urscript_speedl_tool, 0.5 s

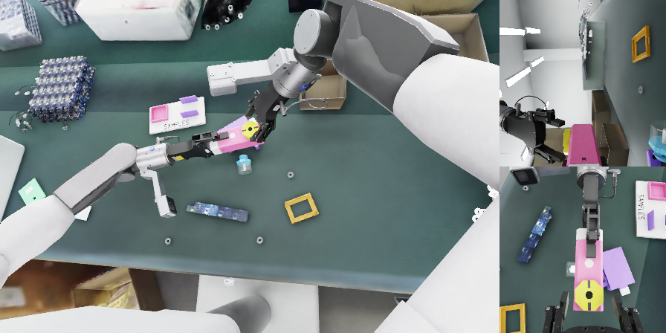R -98 561 303, -55 83 -7, -15 -1 99, 56. L -173 608 290, 99 -1 16, 1 100 1, 40. Camera 737, -17 92 34, 98 18 0

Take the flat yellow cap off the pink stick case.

speedl(in_tool([-0.001, -0.001, 0.015, 0.00, 0.00, 0.00]), a=5) # right
rq_move(52) # right
speedl(in_tool([0.000, 0.000, 0.000, 0.00, 0.00, 0.00]), a=5) # left
rq_move(154) # left
